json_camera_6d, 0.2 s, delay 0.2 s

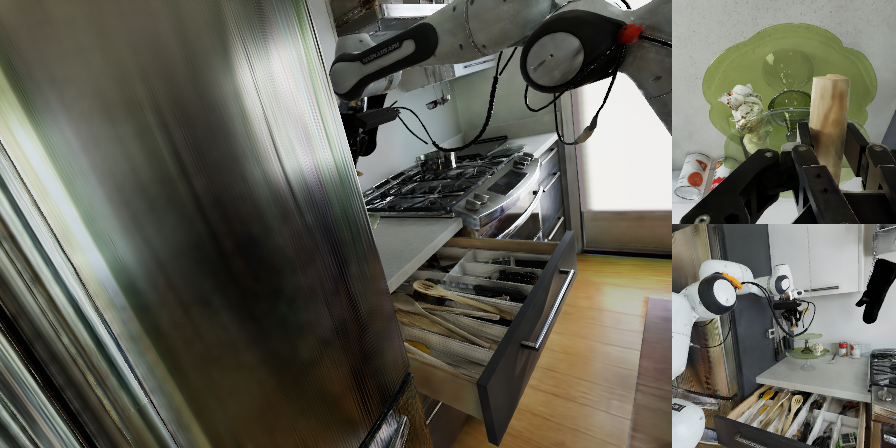R 40 -163 980, 2 84 54, -69 40 -61, 25. Camera 473, -29 -91 -29
{"arm": {"position": [0.040, -0.163, 0.980], "rotation": [0.727, 0.358, -0.586, -0.686, 0.399, -0.608], "gripper": 0.025}}

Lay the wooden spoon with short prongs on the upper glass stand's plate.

{"arm": {"position": [0.045, -0.110, 1.015], "rotation": [0.720, 0.261, -0.644, -0.686, 0.406, -0.603], "gripper": 0.000}}
